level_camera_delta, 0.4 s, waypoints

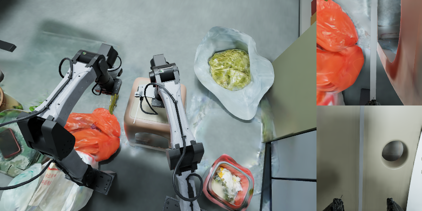R 5 653 282, -9 99 6, 11 -5 99, 30. L -203 650 326, 1 100 6, 98 0 -21, 1. Camera 1199, 0 93 38, 100 0 0

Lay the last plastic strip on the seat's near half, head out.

R499553495493502499499 L500500500500500500499
